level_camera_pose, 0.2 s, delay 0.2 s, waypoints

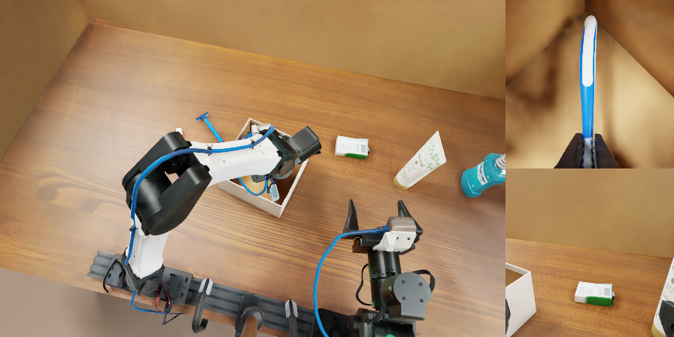R 252 637 206, 5 2 100, 100 -5 -5, 97. L 26 784 372, -16 88 44, 95 1 31, 9. Camera 832, 0 91 42, 100 0 0
R563659301505502600600495495097 L507696343484588544595501531009

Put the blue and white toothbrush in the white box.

L505702342482589543595504531004
